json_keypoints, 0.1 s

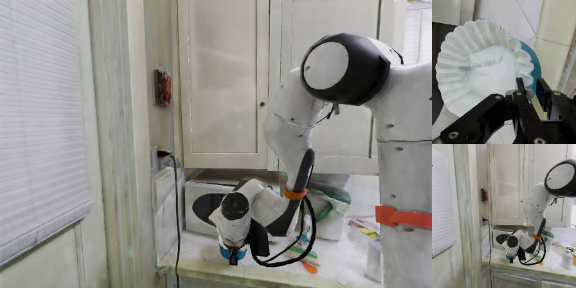R 500 -3 89, 52 -37 -77, -62 46 -64, 17. Camera -78 423 561, 85 -52 -11, -52 -85 0
{"arm": {"points": [437.5, 42.0, 182.0, 511.0, -11.1, 101.2, 488.1, 5.8, 77.7]}}

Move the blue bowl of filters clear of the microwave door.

{"arm": {"points": [428.0, 39.5, 194.8, 495.5, -11.0, 108.9, 483.0, -1.9, 96.1]}}
